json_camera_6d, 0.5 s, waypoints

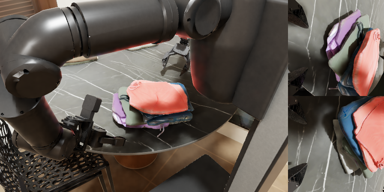R 147 -119 1158, -40 91 10, -87 -41 28, 92. L -110 153 831, 45 15 88, 85 25 -47, 92. Camera 655, 0 -80 -60
{"right": {"position": [0.147, -0.119, 1.158], "rotation": [-0.293, -0.025, -0.956, -0.868, -0.413, 0.276], "gripper": 0.092}, "left": {"position": [-0.110, 0.153, 0.831], "rotation": [0.291, -0.956, 0.015, 0.847, 0.250, -0.470], "gripper": 0.092}}

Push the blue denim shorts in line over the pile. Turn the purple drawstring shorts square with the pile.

{"right": {"position": [0.179, -0.117, 1.160], "rotation": [-0.337, -0.149, -0.930, -0.814, -0.450, 0.367], "gripper": 0.092}, "left": {"position": [-0.130, 0.146, 0.834], "rotation": [0.324, -0.944, -0.066, 0.797, 0.310, -0.518], "gripper": 0.092}}
